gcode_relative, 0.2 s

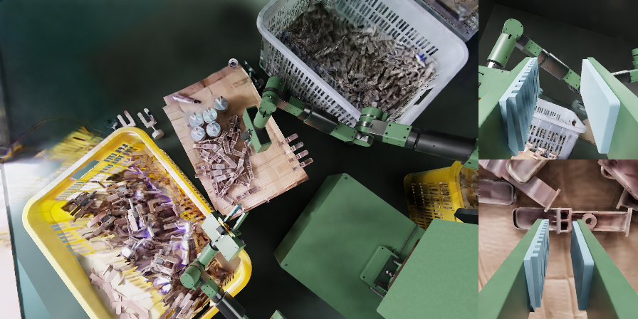R 592 -84 367, 0 24 -97, 83 -54 -14, 16. L 467 150 534, 1 -90 44, -92 16 35, 28. Camera 512 103 1309, 8 -11 -99, -80 -60 0

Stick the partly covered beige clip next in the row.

T1 G91 G1 X-2.9 Y3.4 Z-7.2 A-1.8 B-2.5 C0.1 S14.5
T2 G91 G1 X0.0 Y0.0 Z0.0 A0.0 B0.0 C0.0 S27.9
